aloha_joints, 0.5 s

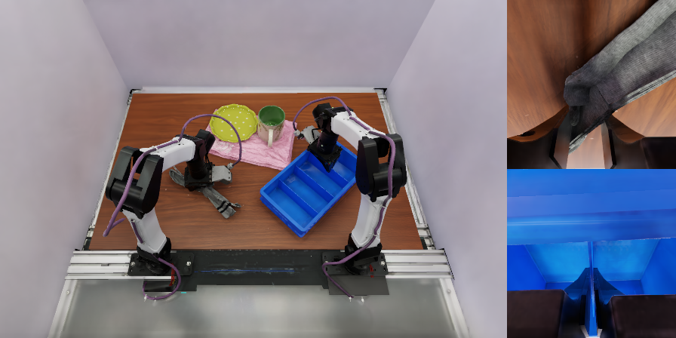R joints 12 112 83 -61 0 -32, 327 -255 52, -1 -1 -100, 69 -72 0, 3. L joints -21 102 61 -49 0 66, 280 232 13, 0 0 -100, -100 -5 0, 29. Camera -202 13 947, 51 0 -86, 0 -100 0
[-0.367, 1.789, 1.069, -0.853, -0.006, 1.160, 0.33, 0.211, 1.946, 1.448, -1.072, 0.006, -0.553, 0.03]

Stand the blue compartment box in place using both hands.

[-0.381, 1.799, 1.082, -0.856, -0.006, 1.139, 0.00, 0.211, 1.946, 1.448, -1.072, 0.006, -0.553, 0.00]
